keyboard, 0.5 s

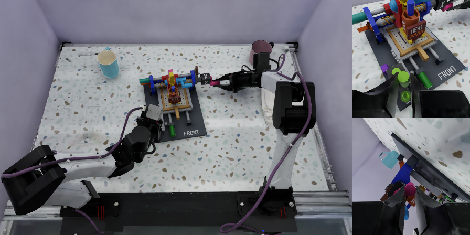R 167 876 643, -73 57 36, 13 64 -76, 17. L -66 835 444, 33 26 91, 94 0 -34, 18. Camera 949, 0 88 48, 100 0 0

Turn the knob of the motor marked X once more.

R> a3 r11 w17 x17 L> x18
